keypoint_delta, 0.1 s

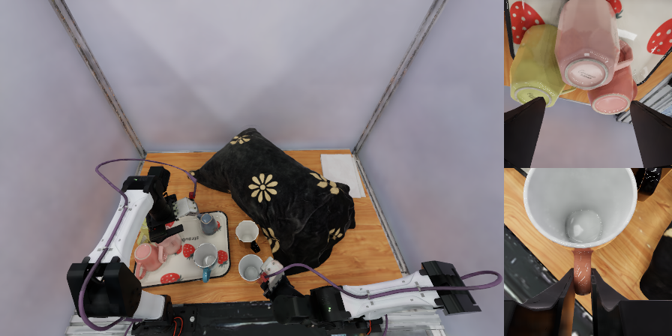R 51 790 148, -61 55 57, 67 -2 74, 13. L -313 731 308, -1 100 0, 38 1 -92, 85. Camera 891, 1 79 62, 100 -1 0

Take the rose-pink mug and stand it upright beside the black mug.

R498508500509501510491501490 L500513501499500506501500497
